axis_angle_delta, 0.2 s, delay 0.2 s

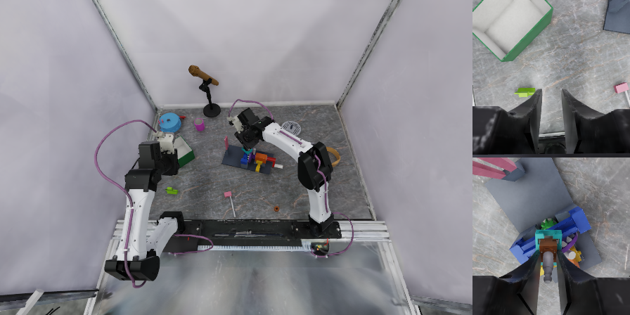R 370 -4 128, 34 34 -88, 71 -71 0, 20. L 216 294 236, 71 -7 -70, -10 -99 -1, 22. Camera -173 0 971, 50 5 -87, 1 -100 -5

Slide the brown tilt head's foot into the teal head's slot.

right position: -0.1 -0.1 0.0; rotation: -0.16 0.95 0.25 0.5; gripper: 3.5
left position: 0.0 0.0 0.0; rotation: -0.77 0.47 -0.44 0.1; gripper: 2.2
